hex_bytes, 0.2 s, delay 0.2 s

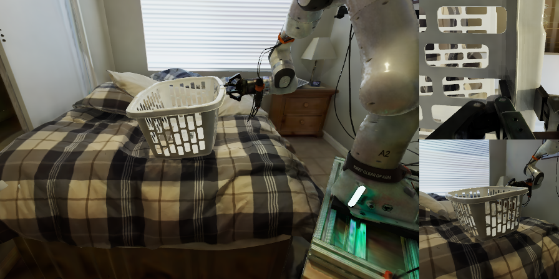R 68 258 1048, -99 10 2, -10 -99 -1, 22. Camera 566, 1 46 89, 100 -2 0

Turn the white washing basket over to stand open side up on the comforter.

7FE7B18017AB80E800FFD
